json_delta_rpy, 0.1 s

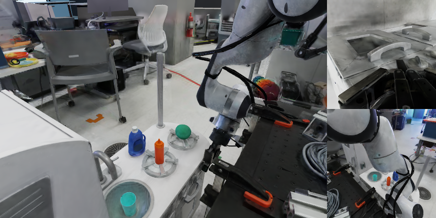R 477 -115 -34, 7 57 -82, -4 82 56, 0. Camera 274 401 558, 54 -67 -52, -78 -63 0

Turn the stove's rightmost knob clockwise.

{}
